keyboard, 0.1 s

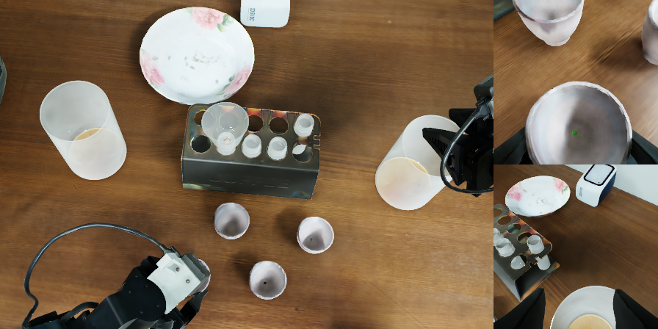R 283 627 316, -54 49 68, 80 5 60, 45. L -53 825 150, 54 67 51, 69 1 -73, 55. Camera 856, 4 92 38, 100 -4 0

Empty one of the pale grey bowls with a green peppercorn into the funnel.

L> d4 r8 w3 i1 l1 x4
